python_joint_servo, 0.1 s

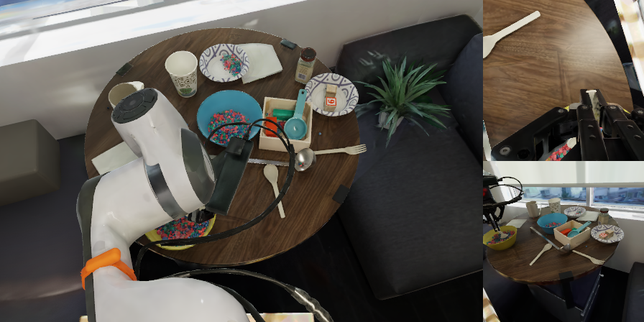R joints 24 -43 -22 -158 -32 108 -51, 301 -62 144, -8 -28 -96, -94 33 -1, 9. Camera 51 -113 861, 45 1 -89, 1 -100 0
arm.servo_j([0.414, -0.755, -0.377, -2.758, -0.551, 1.878, -0.885])
arm.gripper.move(0.009)

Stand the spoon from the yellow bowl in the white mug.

arm.servo_j([0.429, -0.704, -0.316, -2.695, -0.546, 1.782, -0.854])
arm.gripper.move(0.000)
